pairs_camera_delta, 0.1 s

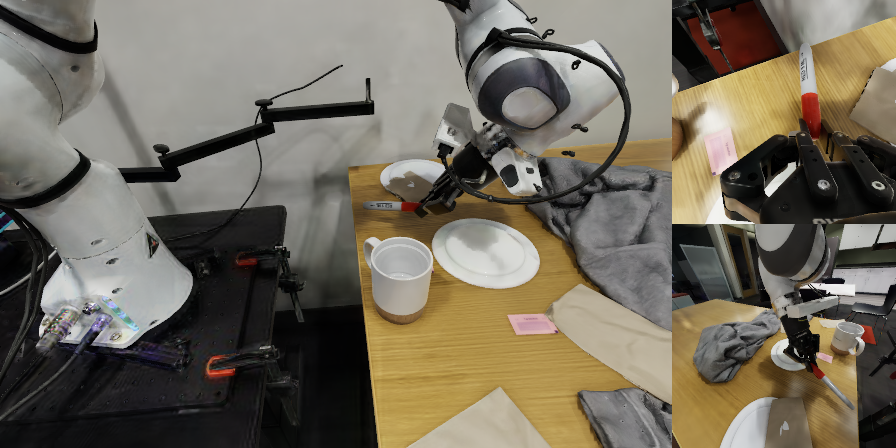R 174 -33 654, -48 48 73, 39 -63 67, 18. Camera 459, -9 -77 -63

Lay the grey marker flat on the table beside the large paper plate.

position x=+11 y=+7 z=+31 rotation rx=+1.0 ry=-0.6 rz=+5.5 grip=-18
